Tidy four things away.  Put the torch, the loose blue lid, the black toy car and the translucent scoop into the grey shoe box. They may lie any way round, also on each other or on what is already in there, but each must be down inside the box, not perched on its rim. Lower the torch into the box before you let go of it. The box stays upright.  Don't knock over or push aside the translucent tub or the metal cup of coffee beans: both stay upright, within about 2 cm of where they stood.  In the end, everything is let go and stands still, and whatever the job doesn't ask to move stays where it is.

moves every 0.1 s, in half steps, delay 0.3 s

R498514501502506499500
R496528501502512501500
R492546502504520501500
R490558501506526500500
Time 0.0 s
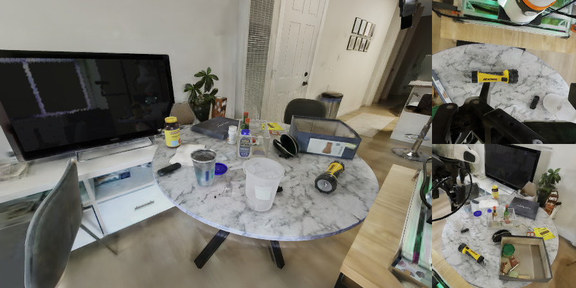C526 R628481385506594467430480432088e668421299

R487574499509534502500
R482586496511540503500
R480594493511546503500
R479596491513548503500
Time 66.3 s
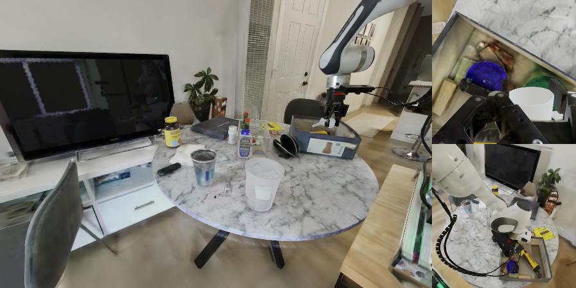C526 R643573445504598481402500480050e636430369

R553534575496488501490
R544544573496486501490
R531562562497482503490
R523574554497480503490
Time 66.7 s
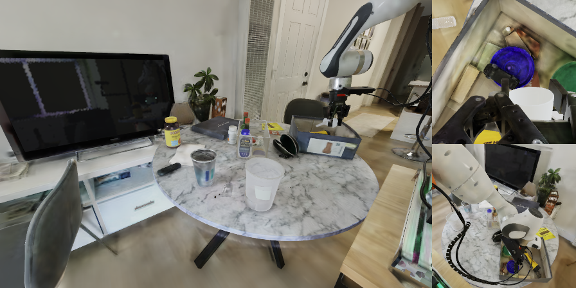C526 R653577455506598481402501478050e638436376

R513578540497478505490
R506574531499478504490
R503562526502478506490
R500538523503484505490
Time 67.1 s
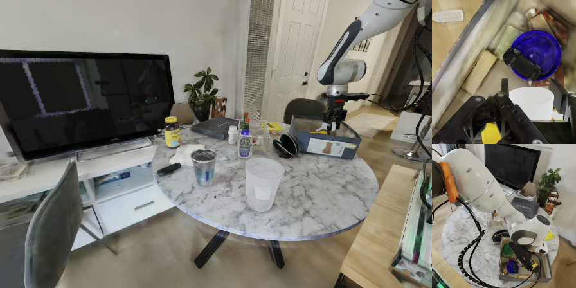C526 R659586463508598479404502472050e638445385

R499526519503486505490
R498516517503490505490
R498514515503490505490
R499514513503492505490
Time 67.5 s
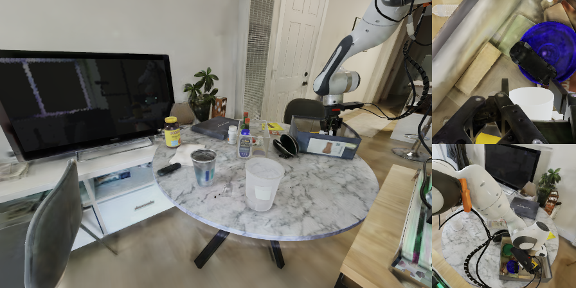C526 R659597465510597479406502465050e638453391

R499512511503492505490
R499512511503492505490
R499510511503492505490
R499506511503492505490
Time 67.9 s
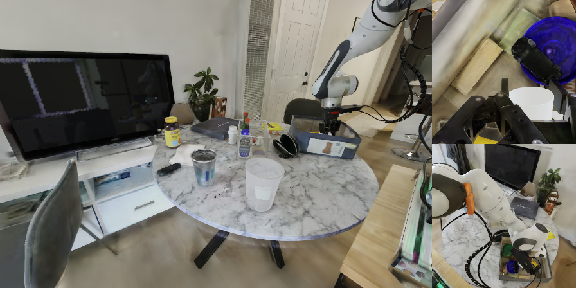C526 R659600465510597479407502463050e638456392

R499506511503494505490
R500506508503494505490
R500506508503494505521
R500508508503494505521
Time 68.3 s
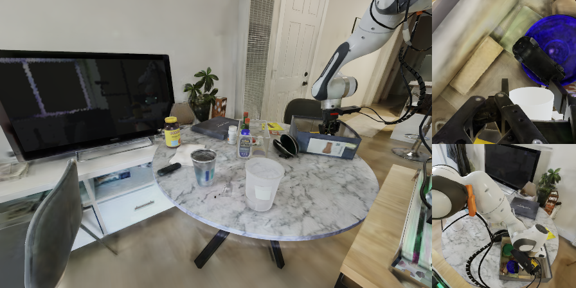C526 R659602465510597479407502462050e638457393

R500508508503494505521
R498506509503494505514
R498500509502494506505
R497494511503494505500
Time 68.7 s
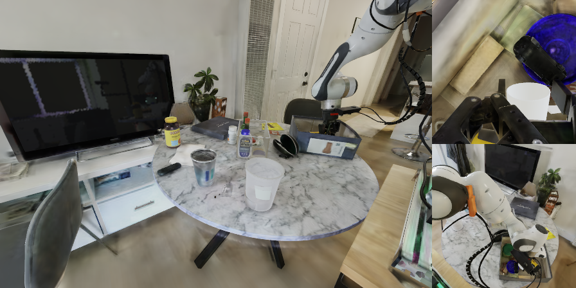C526 R659603465510597479407502462061e638457393

R500492508503496505500e506496498
R501492504
R500492500
R495494497
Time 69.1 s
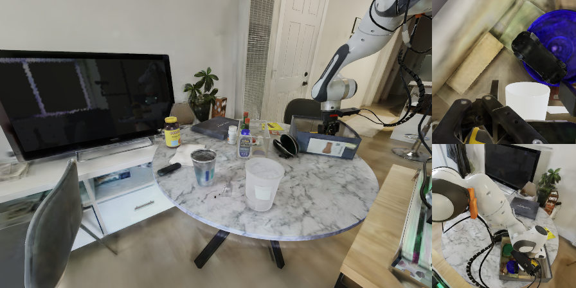C526 R659604466509598480408501461071e639458394

R495494497
R495494497
R497494497
R497494497
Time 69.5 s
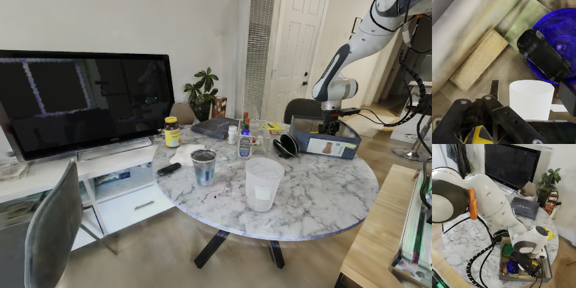C526 R660604467509598481409500459071e640458394

R498496494
R500496494
R502498491
R502498493
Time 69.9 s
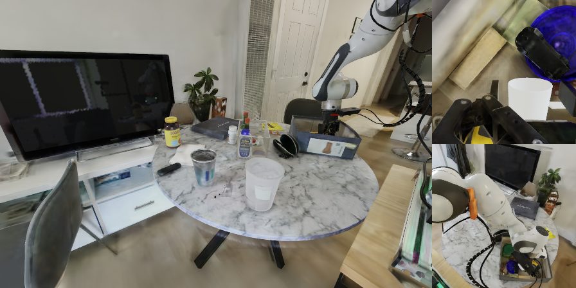C526 R659603467508598482408500460071e640458394

R502498493
hold
hold
hold
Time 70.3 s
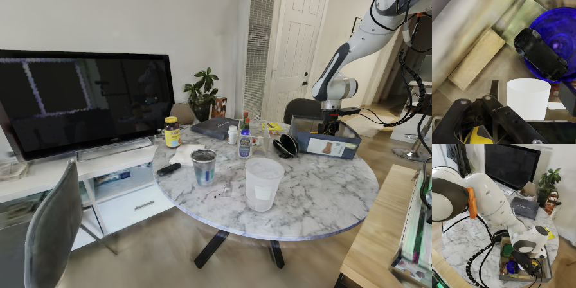C526 R659603467508598481408500460071e639458394

hold
hold
R499476504
R498452507
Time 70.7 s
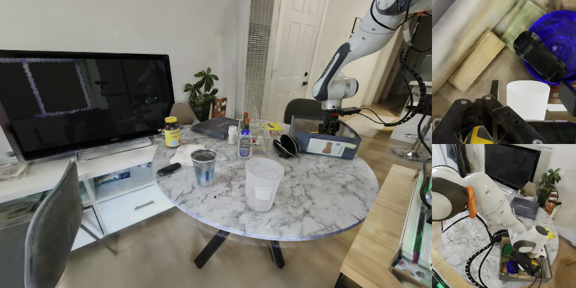C526 R659603466508598481408500460071e639457393

R496420509
R495396503
R496368499
R498348492
R501334489495498497518
R505330486495498497518
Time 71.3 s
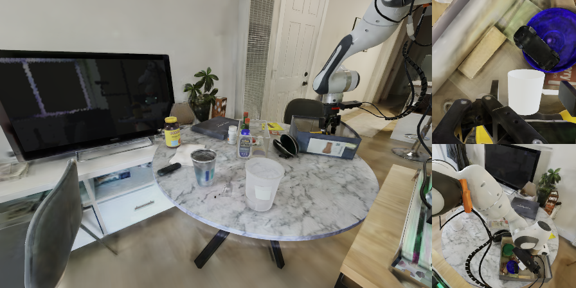C526 R659593469508598483408500460071e639452390

R508378483495498495515
R510430485497498495506
R512476484497498495500
R513504486494498493500
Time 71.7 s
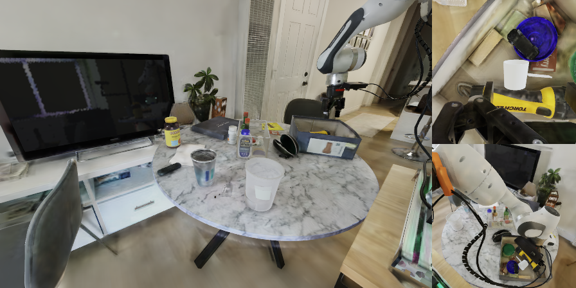C526 R657570470506598483408499460085e639441382

R512510491494498493500
R514506496496498493500
R511502501497500495500
R507502504
